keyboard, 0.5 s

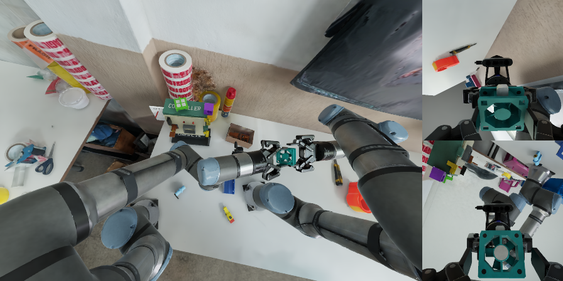R 331 442 131, -99 -5 -14, 10 46 -88, 79. L 305 432 122, 96 20 22, -11 -47 88, 60. Camera 762, 7 92 38, 100 -7 0

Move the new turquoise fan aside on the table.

R> a3 f1 s1 L> x39
